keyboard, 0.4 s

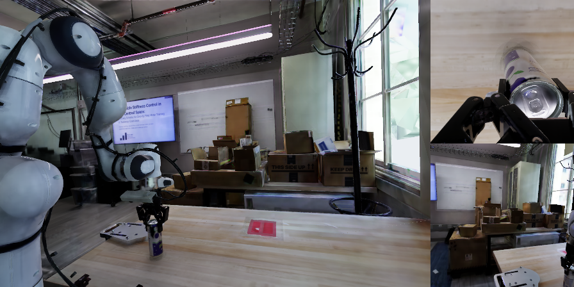R -269 362 769, -1 100 0, -95 -1 31, 53. Camera 473, 0 4 100, 100 6 0

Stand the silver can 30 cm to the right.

> r1 x40
